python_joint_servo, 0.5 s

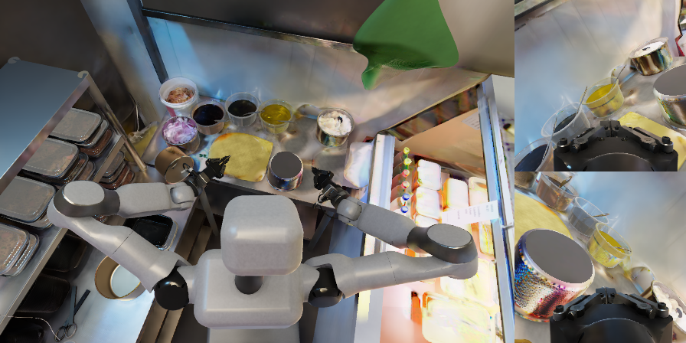R joints -77 -21 12 126 54 5 22, 513 -271 144, 87 32 -38, 49 -63 60, 0. L joints 105 43 -49 -126 -75 -17 -29, 541 83 197, 78 -56 -29, -62 -62 -48, 0. Camera -148 -21 1243, 50 -1 -86, -2 -100 0
right.servo_j([-1.339, -0.365, 0.205, 2.196, 0.944, 0.086, 0.387])
right.gripper.move(0.000)
left.servo_j([1.835, 0.758, -0.849, -2.192, -1.310, -0.301, -0.499])
left.gripper.move(0.000)

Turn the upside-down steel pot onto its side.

right.servo_j([-1.354, -0.358, 0.186, 2.200, 0.908, 0.100, 0.401])
left.servo_j([2.015, 0.901, -0.923, -2.123, -1.148, -0.350, -0.628])
